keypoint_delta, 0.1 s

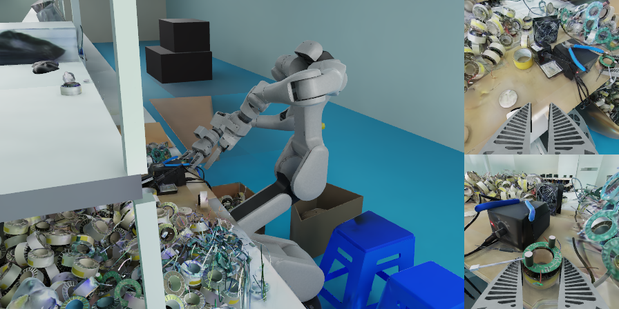R -232 799 2012, -61 47 -64, -73 0 69, 74. L -91 658 1689, -56 82 14, 25 0 97, 33. Camera 816, 0 34 94, 100 0 0

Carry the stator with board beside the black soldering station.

R500502501495500505503499498 L500500500501500504498500495
